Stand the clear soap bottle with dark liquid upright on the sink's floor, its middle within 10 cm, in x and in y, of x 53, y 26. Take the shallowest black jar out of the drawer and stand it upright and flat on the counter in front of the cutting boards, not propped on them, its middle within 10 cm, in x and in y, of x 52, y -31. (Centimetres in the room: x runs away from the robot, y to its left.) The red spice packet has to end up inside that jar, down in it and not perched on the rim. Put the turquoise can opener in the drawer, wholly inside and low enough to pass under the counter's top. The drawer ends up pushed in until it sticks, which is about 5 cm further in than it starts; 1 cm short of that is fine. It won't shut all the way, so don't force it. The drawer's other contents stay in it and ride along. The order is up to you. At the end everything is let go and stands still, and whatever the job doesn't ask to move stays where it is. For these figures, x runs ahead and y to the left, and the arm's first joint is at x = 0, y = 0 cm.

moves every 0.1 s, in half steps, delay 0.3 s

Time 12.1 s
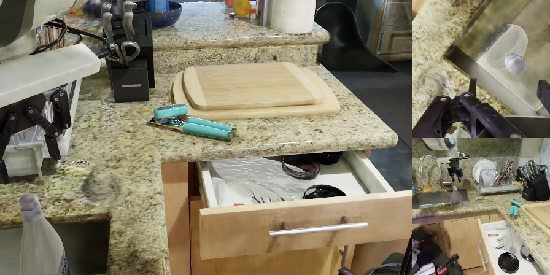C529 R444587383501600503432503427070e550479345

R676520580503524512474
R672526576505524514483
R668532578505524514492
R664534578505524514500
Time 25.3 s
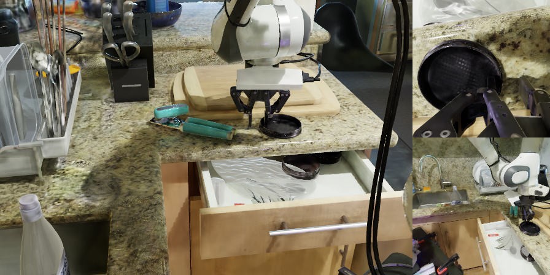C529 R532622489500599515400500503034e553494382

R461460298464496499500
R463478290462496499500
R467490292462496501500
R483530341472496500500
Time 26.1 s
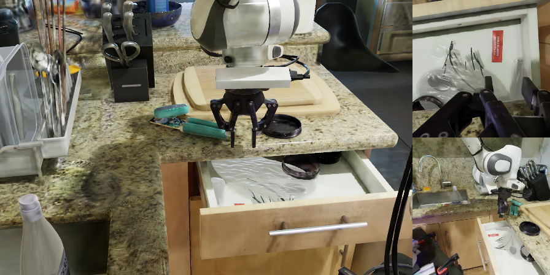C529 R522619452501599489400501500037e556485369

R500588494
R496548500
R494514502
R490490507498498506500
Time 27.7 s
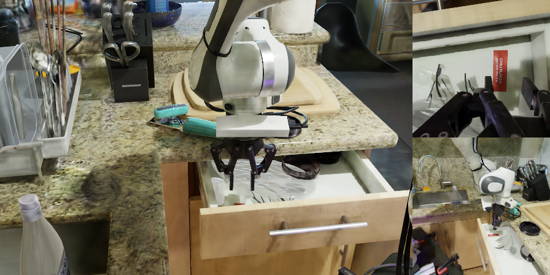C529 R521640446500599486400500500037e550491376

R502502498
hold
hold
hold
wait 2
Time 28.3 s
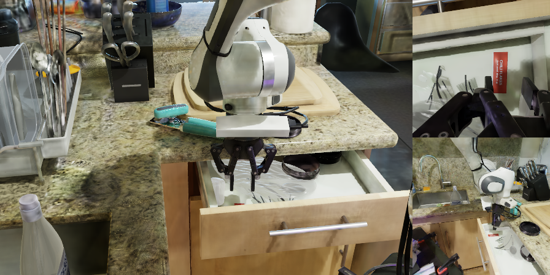C529 R522640445500599486400500500037e550491377

R500518500500498500500
R502534500
R502556500502496500500
R502574504
R501576508
R501570512
R499558514
R495548518
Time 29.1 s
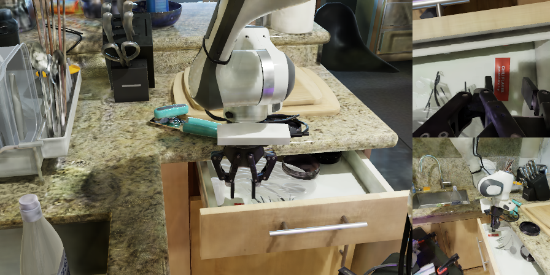C529 R522645443500599485400500499037e549493378

R493538521
R494532523
R494530523
R494528523
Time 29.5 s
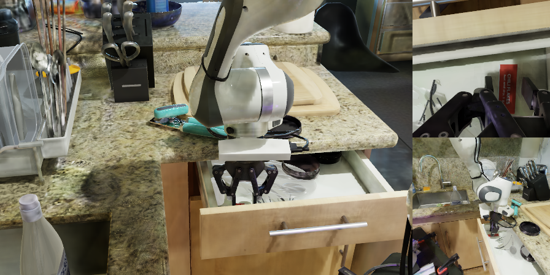C529 R523651442501599485400500499037e547496382

R493530521
R493530521
R493526521
R493524521
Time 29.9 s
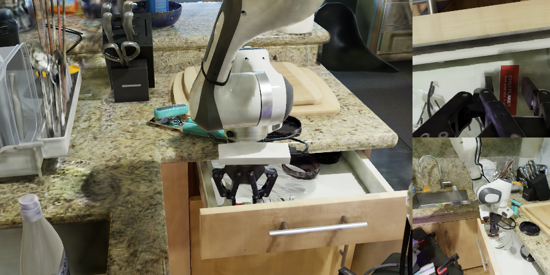C529 R523653442501599485400500499037e546497383

R493520521
R493518521
R493518521
R493518521
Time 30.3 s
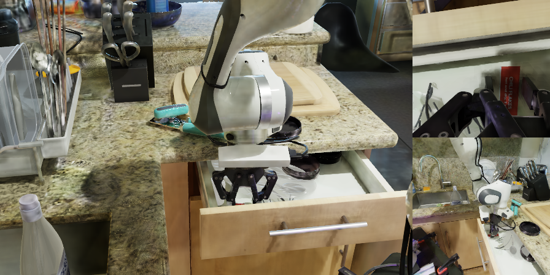C529 R523654442501599485400500499037e546498383

R495516518
R497514512
R499508508
R498506502
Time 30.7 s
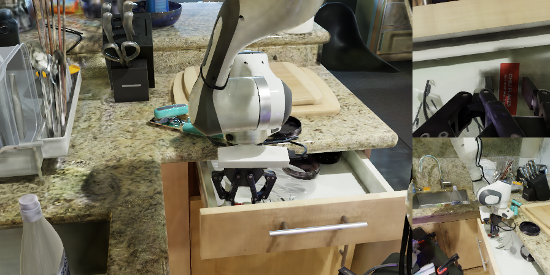C529 R522655444500599486400500499037e545499384

R500506500
R500506498
R500502498
R500500498
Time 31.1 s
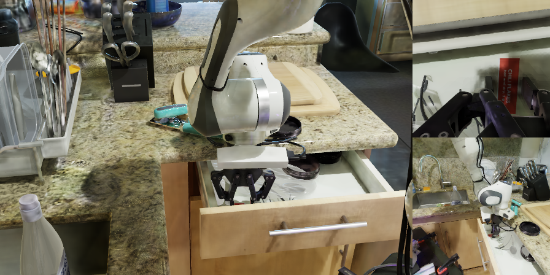C529 R522656445500599486400500498037e545500385

R500500498500498500464
R500502498498498500464
R502502498498500498467
R510502497498500498476
R512504497498500498477
R512504497498500498477
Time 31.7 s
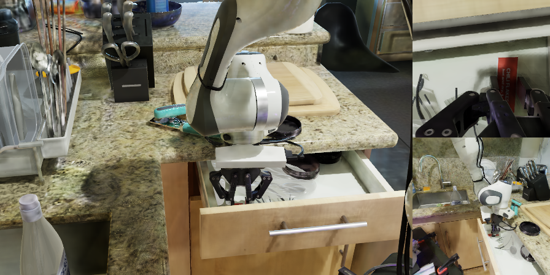C529 R521656445500599487400499498024e545500385

R512504497498500498477
R512504497
R512504497
R512504497
R512504497
R510504497
R510480497
R510458497
R512426497
R512394495498498498490
R516356495498486498490
R524328492498474496490
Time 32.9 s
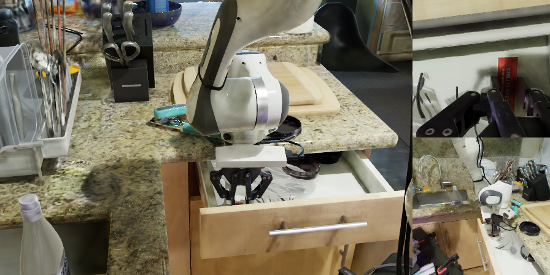C529 R521656446499599487400499498023e545500385

R529312488498464496490
R535308483498460496490
R546316495498456496490
R555328508498452496490
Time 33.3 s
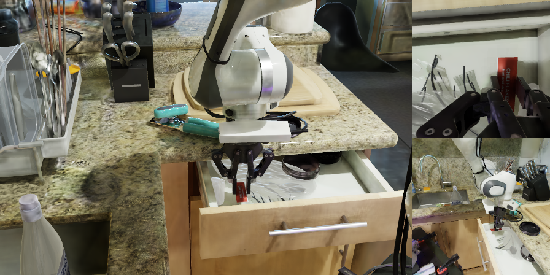C529 R522641449500599487400499491023e550493379

R568374547498452496490
R578418583498452494490
R586460610498454494490
R587488626495456492490
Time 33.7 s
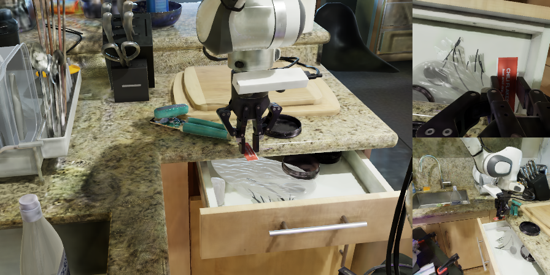C529 R525617453502599488405498470023e558484369

R582502634495456490490
R576506637495458490490
R560514614495464490490
R548518589495472490490
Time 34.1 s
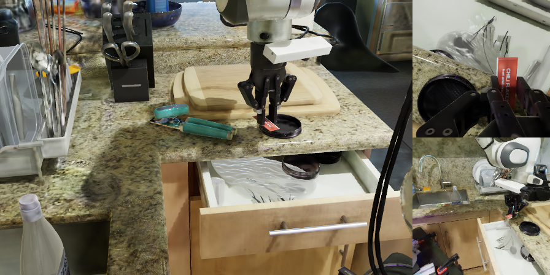C529 R536610468503599490414498450023e560486373

R530528552495482492490
R516534525495490492490
R507526508497494492490
R502516502498496494490
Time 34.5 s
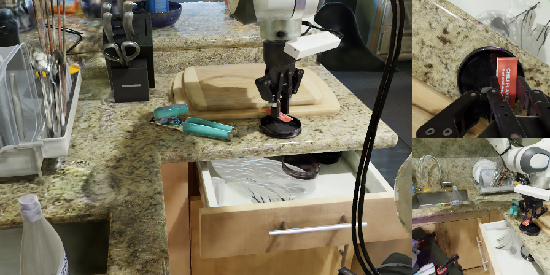C529 R545614485506599491423499436023e558494385

R502506504
R504502506
R504502506
R504504506
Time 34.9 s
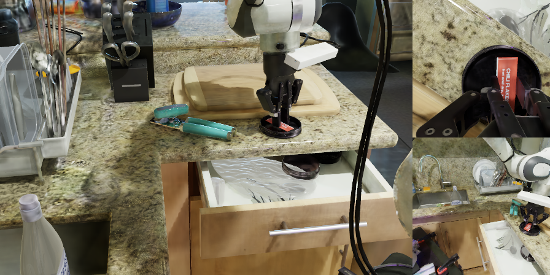C529 R546621486508599488425498434023e557499389

R504498504
R504494504
R504494504
R504494504
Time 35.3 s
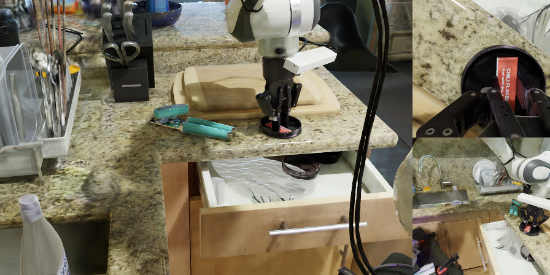C529 R546624486508599488425498434023e557500390

R504494504
R504494504
R504494502
R504494500
R502494500
R502494498
R500494498
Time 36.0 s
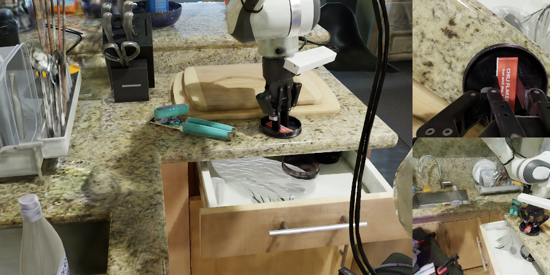C529 R546624487509599489426499433023e557500390

R500494498
R500494498
R498494498
R498494498
R500496498
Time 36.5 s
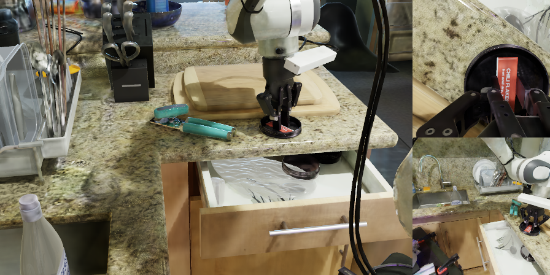C529 R547624487510599489426500433023e557500390

R500496496
R500496496
R500498496
R500498496
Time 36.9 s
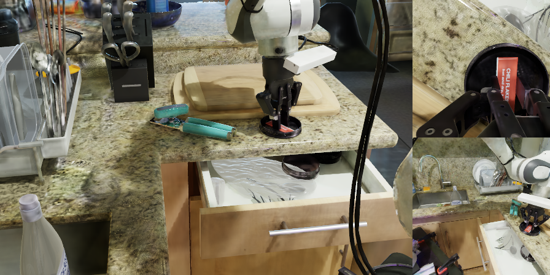C529 R546623487509599489425500433023e557500390

R502500494
R502500494
R502500494
R502500494
R502500494
R502500494500500500515
R502500496500500500515
R500500496500500500515
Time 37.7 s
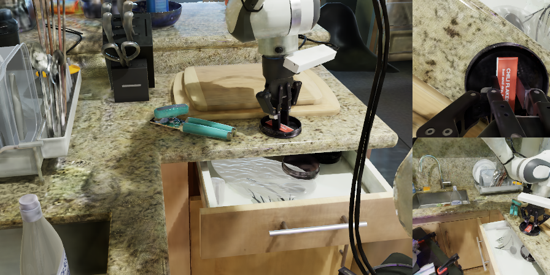C529 R546623487509599490425500433023e557500390

R500498498500500500509
R500476500
R500454500
R482436497500494502532
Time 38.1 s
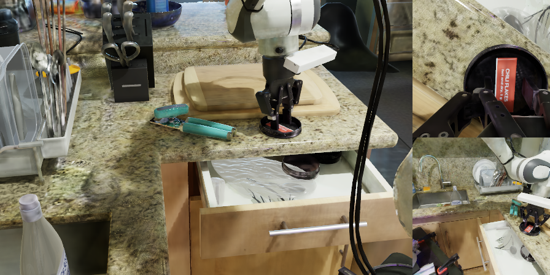C529 R547623487509599489425500433038e557499390

R464426497502490504532
R415432494505474508529
R373444489507460510520
R336454484509446511512
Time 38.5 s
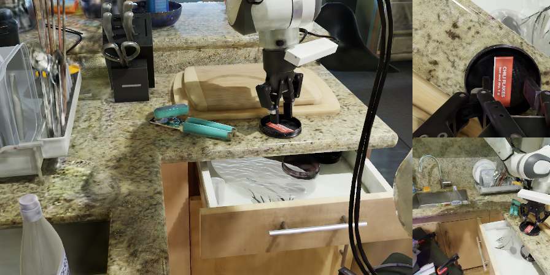C529 R546617487509599490426500433046e557497388

R316462481509438513500
R323474487509440513500
R335486498511444513500
R378508511509460509500
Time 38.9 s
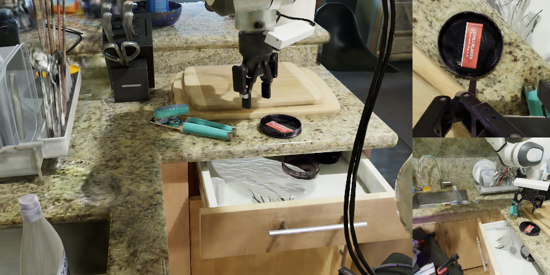C529 R527608484506600494439499421070e556494383

R413528518508476505500
R452532528506486504500
R474532534504492502500
R484524535504494502500
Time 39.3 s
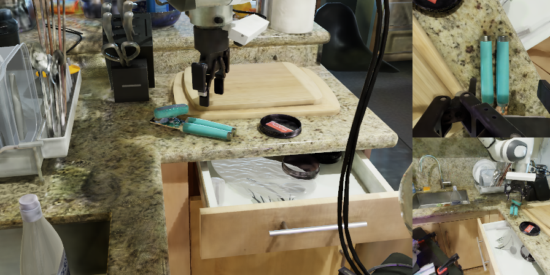C529 R504604479501600497459498409070e552493380

R488518535504494502500
R488514533504494502500
R488514533504494502500
R490514529
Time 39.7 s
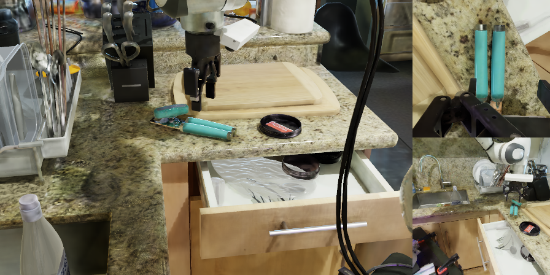C529 R500606478501600498462498408070e550494381

R493512521
R497508512
R498502504
R498496498
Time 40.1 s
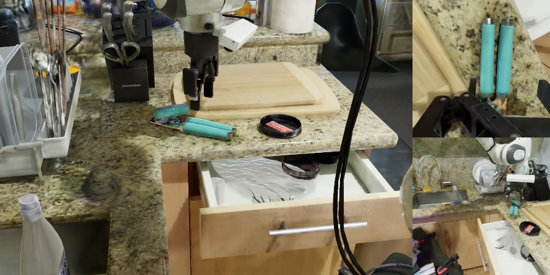C529 R499608481501600499464500407070e549496383

R498494494
R497494492
R499496492
R501496492
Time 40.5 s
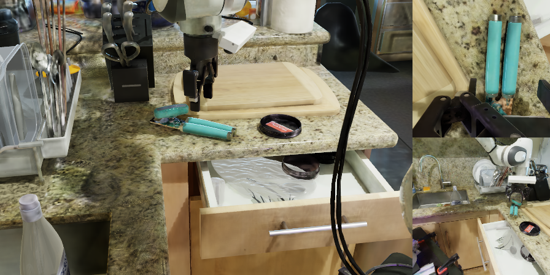C529 R499609483501600500464500407070e549497384

R502496494
R504496494
R501496492
R501496492
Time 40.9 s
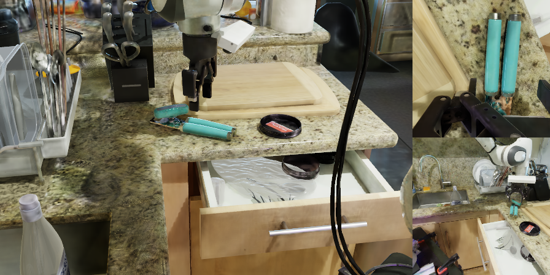C529 R499609483501600500465500406070e549497384

R501498492
R501500492
R503500492
R503502492
R502500494
hold
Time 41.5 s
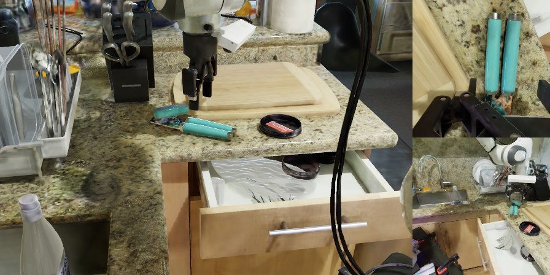C529 R499608483500600500464500407070e549497384

hold
hold
hold
hold
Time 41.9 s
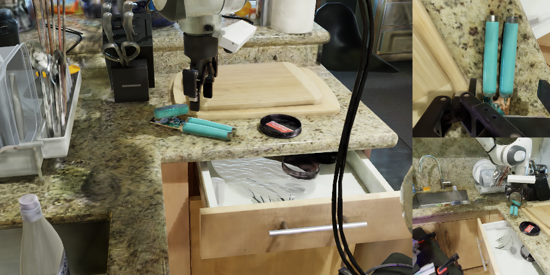C529 R499608482500600500464500407070e549497383

R498518504500502500493
R498534506500502500493
R499552508500504502495
R497566514
R495572518
R495574520
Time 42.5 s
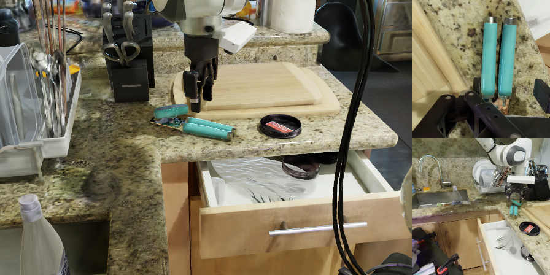C529 R499609481501600499464499407063e549497384

R495564520
R495552520
R495540518
R495532518
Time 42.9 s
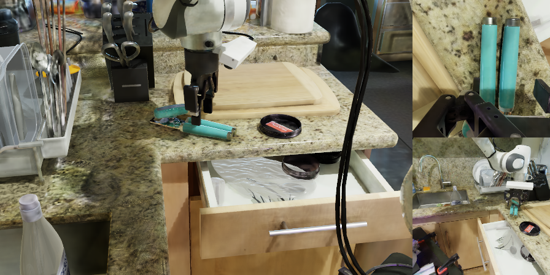C529 R499618481501600498463498407063e548499386

R495524518
R495518518
R495514516
R495514516
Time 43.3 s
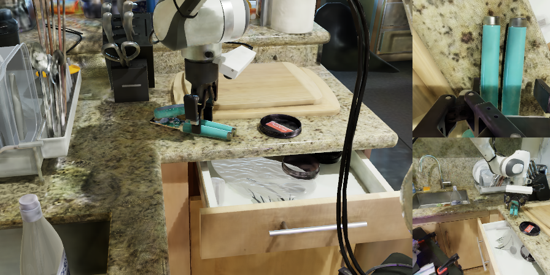C529 R500622481501600498463499407063e547501387

R495514514502502502460
R497512512502502500460
R495506508500500500460
R494500506500500500460
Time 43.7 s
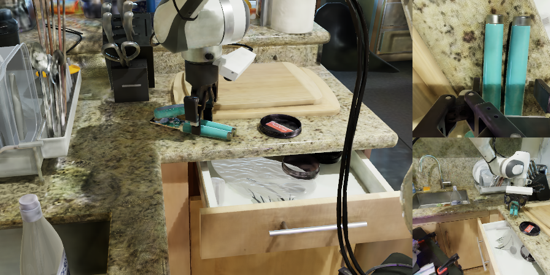C529 R499623482500600499463499407062e546502388

R494498504500500500460
R494498504500500500460
R494498504500500500460
R496498504
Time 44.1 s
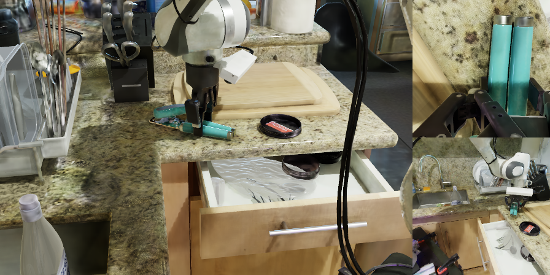C529 R500625483500600500462500407047e546503388

hold
hold
hold
hold
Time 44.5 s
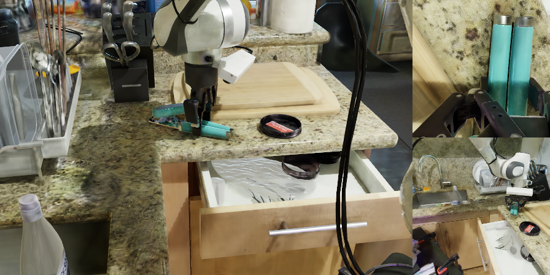C529 R499625483500600500462500407047e546503389

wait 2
R501476492
R499454486
R506424475
R516398465500496498490
R561406450504486498490
R604428436508476497490
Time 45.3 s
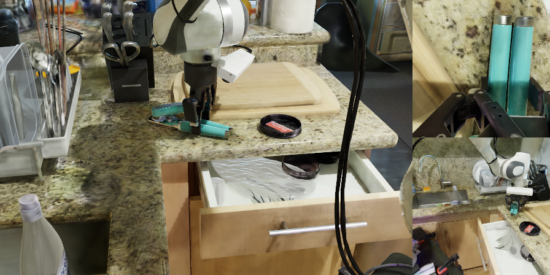C529 R498624484499600500462500407047e547502388

R643456422510468497490
R664476416512464497490
R670484414514462499490
R668484410516462499490
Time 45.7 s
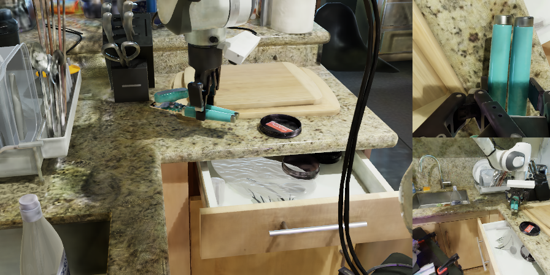C529 R504613481500600501467501406047e551496383

R664480410516460501490
R660478408516460501490
R658476410518460501490
R656476413518460501490
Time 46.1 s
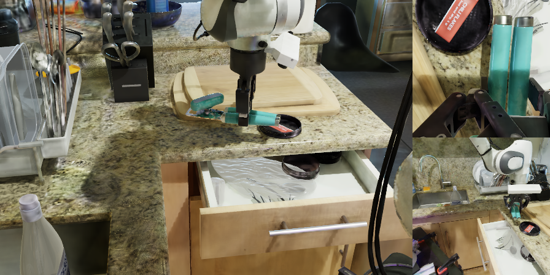C529 R527613474500600505482505402047e560487374

R644490415518460501490
R633504420516462501490
R590536437514472503490
R553564454510482503490
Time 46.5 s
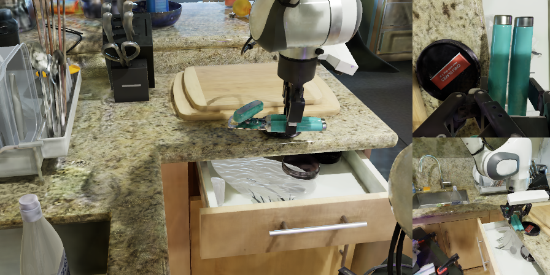C529 R550613465500599511500511401047e569480365

R520586470508490503490
R505600484506494502490
R500610494504496502490
R502614500504496500490
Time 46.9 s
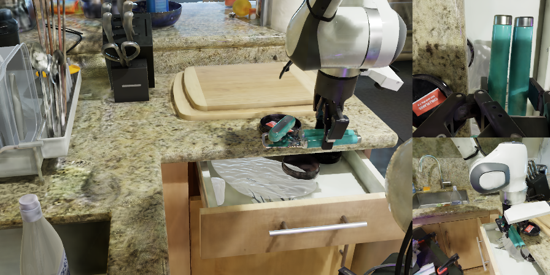C529 R565617458498599514511514402047e573478360

R504600504504496500490
R509584509506496500490
R509550513506496500490
R509520513506498500490
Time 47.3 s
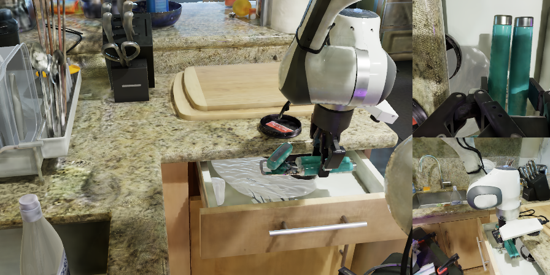C529 R564635455497599514512515402047e570484373

R509500511506498500490
R507488510506498500490
R506484506506498500490
R506486504506498500490
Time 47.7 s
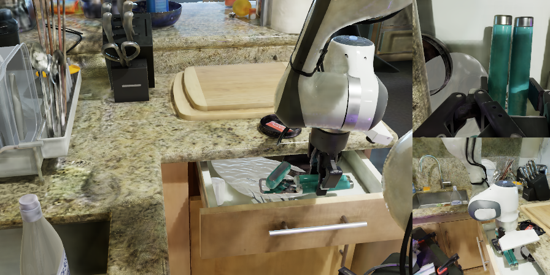C529 R564645455497599514513514402047e569490382

R506488500
R506488496
R504490494
R501492490
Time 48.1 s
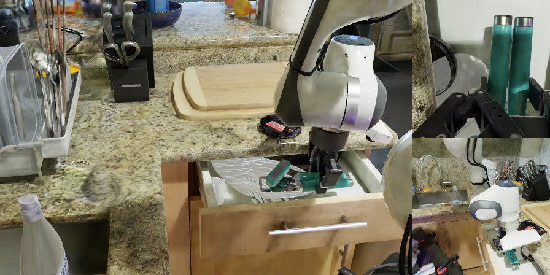C529 R565644457497599516513516402047e569490382

R501494490
R501496492
R500498496
hold
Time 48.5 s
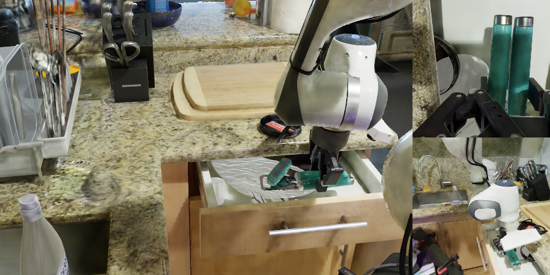C529 R565643457497599517513517402047e569490382

hold
hold
hold
R498516504
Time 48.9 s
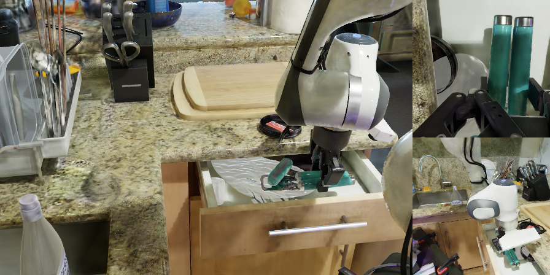C529 R565643456497599517513517402047e569489381

R499530508
R499544512
R499556514
R499556516
R499552518
R499546520
R499542518
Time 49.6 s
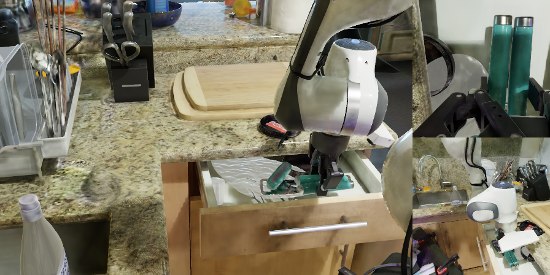C529 R565646456497599517514517402047e569491383

R499540518
R499540516
R499532516
R499526516
